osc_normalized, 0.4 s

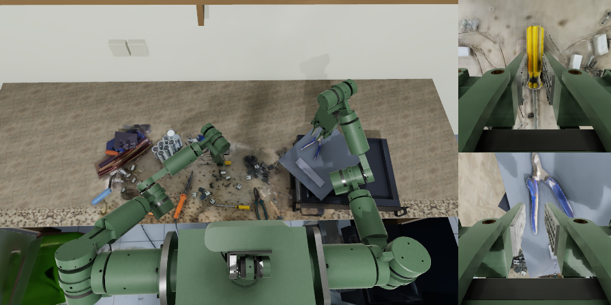R 531 -371 217, 0 0 -100, -85 -52 0, 22. L 487 40 22, 0 -17 -99, -100 -2 1, 16. Camera -2 45 1283, 39 -3 -92, -2 -100 2

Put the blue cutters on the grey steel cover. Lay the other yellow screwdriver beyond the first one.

[0.000, 0.000, 0.000, 0.000, 0.000, 0.000, 0.43, -0.057, -0.015, 0.267, 0.000, 0.000, 0.000, 1.00]
